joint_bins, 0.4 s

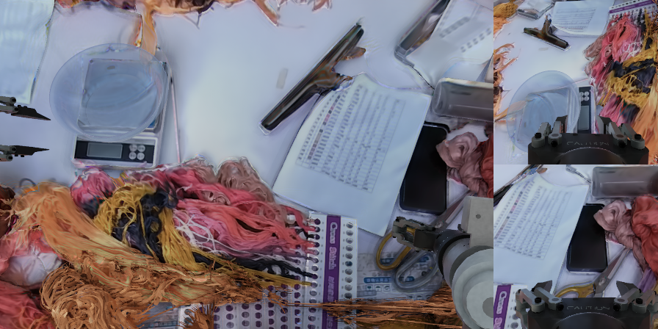R joints -51 37 -1 124 97 -40 64, 439 -224 68, 55 1 -84, 1 -100 -1, 95. L joints 146 2 -104 -89 -32 -13 56, 458 389 174, 34 -55 -77, -93 -10 -34, 45. Camera 116 27 942, 40 6 -91, 14 -99 0

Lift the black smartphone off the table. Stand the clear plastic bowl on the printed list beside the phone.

147 118 109 124 144 137 132 238 129 136 129 135 132 118 127 114
